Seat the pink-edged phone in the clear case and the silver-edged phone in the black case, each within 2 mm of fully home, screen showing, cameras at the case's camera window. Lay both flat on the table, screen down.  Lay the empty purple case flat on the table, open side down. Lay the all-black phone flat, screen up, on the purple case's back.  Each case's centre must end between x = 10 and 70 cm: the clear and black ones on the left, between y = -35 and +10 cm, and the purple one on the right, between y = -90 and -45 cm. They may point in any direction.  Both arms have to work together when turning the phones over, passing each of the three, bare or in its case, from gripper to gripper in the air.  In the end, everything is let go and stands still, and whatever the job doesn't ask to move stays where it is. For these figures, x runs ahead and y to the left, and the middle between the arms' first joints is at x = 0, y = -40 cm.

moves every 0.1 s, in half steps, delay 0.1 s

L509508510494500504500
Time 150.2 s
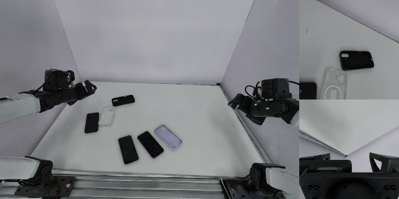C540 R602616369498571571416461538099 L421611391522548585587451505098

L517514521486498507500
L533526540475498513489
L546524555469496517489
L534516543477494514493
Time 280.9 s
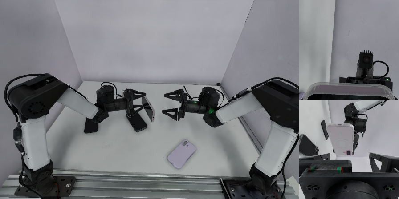C540 R514613374401503516498400503099 L493620386592507537505400507075

R495498507 L510444498515502485490
R498498505 L510448498515502487490
R498498504 L507454499511502490490
R499496502 L504462502508502491490
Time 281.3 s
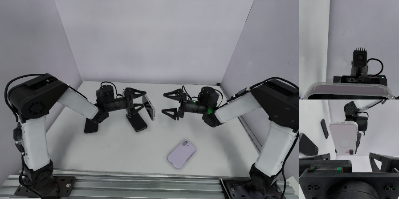C540 R513613375402503517498400503099 L494617386593503537501400504075

R500494500 L503470503507500494490
R501496498 L503476503506500496490
R501496498 L501482503
L499488502
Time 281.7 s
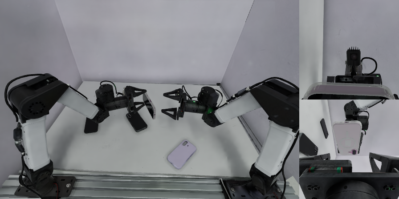C540 R513613375402502518498400503099 L494615386593499537499400502075

L498492499
L498492499
L498494499
L498496499
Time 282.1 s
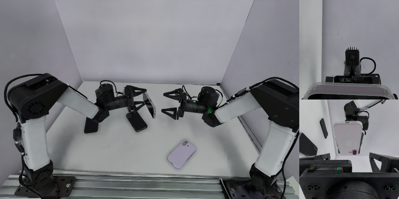C540 R513613375402502518498400502099 L494614386593499537498400501075

hold
L500504500
L500506500
L500506500
L501506498
L501504498
L500504500
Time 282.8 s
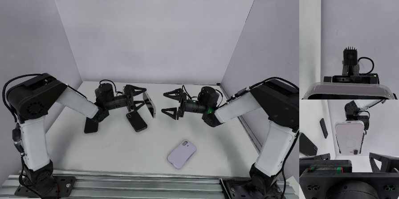C540 R513613375402502518498400502099 L494613386593498537498400501075

hold
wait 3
R484500493
R468500488
R451500483
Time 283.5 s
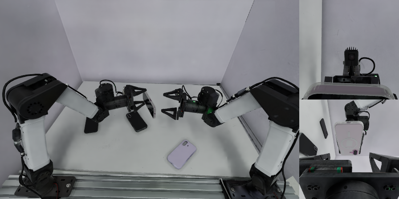C540 R512613374401502517498400502099 L494613386593499537498400501075

R447500488
R451502496
R464506506498508499500
R471514511496508498500
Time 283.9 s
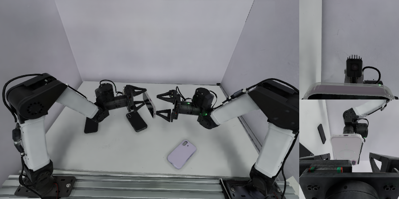C540 R505611370401501514499400500099 L494613386593499537498400501075

R475512511496508498500
R475510511496506498500
R476508509496506498500
R479510508
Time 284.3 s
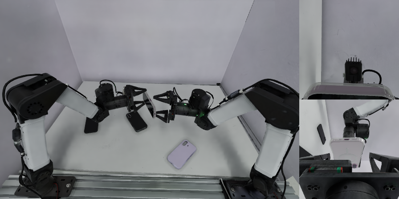C540 R501612369401501516499400500099 L494613386593499537498400501075

R479512508496504498500
R477514507495504498500
R483514510496504498500
R489512510496504498500
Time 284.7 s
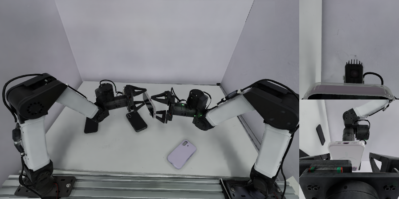C540 R499612368401500516500400500099 L494613386593499537498400501075

R493512512496504498500
R494510513496504498500
R494510513496504498500
R495510511496504498460
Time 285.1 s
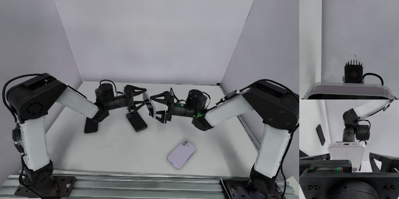C540 R498612368401501516499400500099 L494613386593499537498400501075

R496510509496504498460
R498506505496502498466
R498502504498502499476
R498502504498502499476
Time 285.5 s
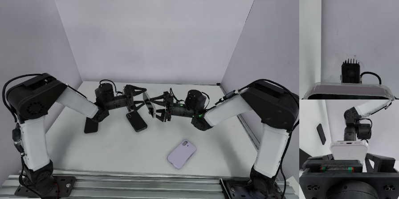C540 R498613369401501517499400501075 L494613386593499537498400501075

R498502504498502499476
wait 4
L500502500500500500525
L500502500500500500525
L501502498500500500523
